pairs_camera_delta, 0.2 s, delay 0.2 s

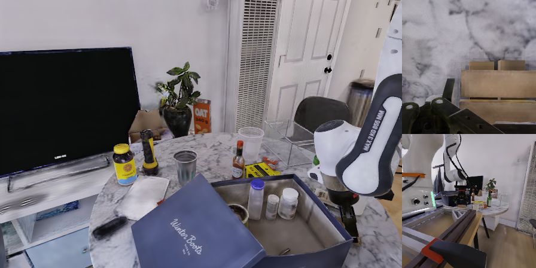R 450 288 668, 35 90 27, -37 39 -84, 88. Camera 577, 0 -90 -43

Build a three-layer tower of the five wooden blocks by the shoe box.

position x=-17 y=-78 z=-4 rotation rx=-1.3 ry=+0.7 rz=+2.7
